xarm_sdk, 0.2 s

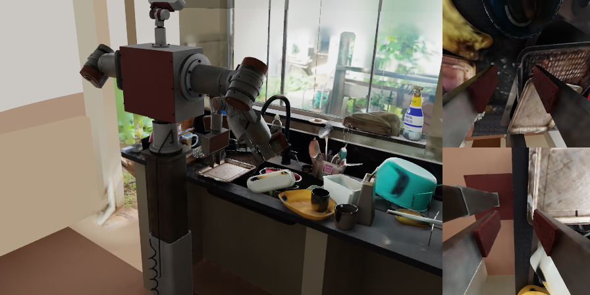R 297 -19 118, 3 8 -100, 100 -2 3, 39. L 614 191 91, 5 -17 -98, 25 -95 18, 42. Base. Camera -1128 -1171 867, 74 58 -34, 62 -79 0
right.set_servo_cartesian([297.3, -18.9, 118.2, 178.4, -4.4, 89.1])
right.set_gripper_position(396)
left.set_servo_cartesian([613.6, 190.9, 90.8, 169.7, -0.1, 14.9])
left.set_gripper_position(430)
base.move(0.0, 0.0, 0.0)

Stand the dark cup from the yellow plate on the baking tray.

right.set_servo_cartesian([292.6, -24.8, 127.7, 178.4, -4.4, 89.1])
right.set_gripper_position(402)
left.set_servo_cartesian([614.1, 193.3, 96.7, 169.7, -0.1, 14.9])
base.move(-0.2, 0.0, 0.0)
